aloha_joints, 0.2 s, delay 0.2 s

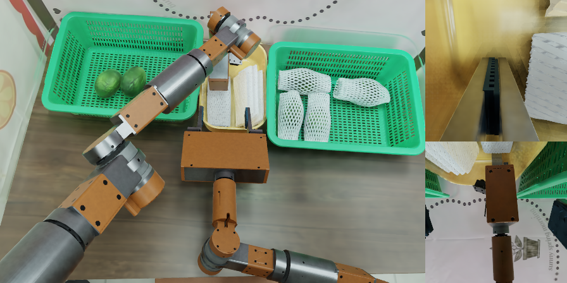R joints 117 -115 17 70 -47 -85 75, 492 62 140, 93 -5 -37, 5 100 0, 88. L joints -146 -111 142 -27 -24 68 49, 682 63 16, 25 -5 -97, -97 4 -25, 0. Camera 186 106 823, 34 -3 -94, -2 -100 2
[-2.541, -1.939, 2.473, -0.464, -0.420, 1.183, 0.857, 0.00, 2.043, -2.011, 0.304, 1.228, -0.829, -1.487, 1.318, 1.00]

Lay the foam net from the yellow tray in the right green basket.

[-2.542, -1.940, 2.463, -0.476, -0.440, 1.219, 0.866, 0.00, 2.043, -2.011, 0.304, 1.228, -0.829, -1.487, 1.318, 1.00]
